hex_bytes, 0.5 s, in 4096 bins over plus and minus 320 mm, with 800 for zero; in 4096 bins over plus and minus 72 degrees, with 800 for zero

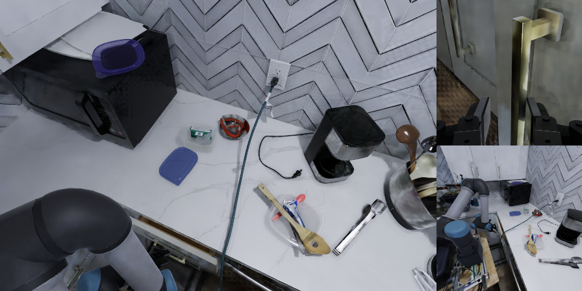R -204 975 182, 56 73 39, 32 -62 71, 28. Camera 827, 0 81 59, 100 0 0

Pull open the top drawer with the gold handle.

7DA77178D8547FD7E1AB7
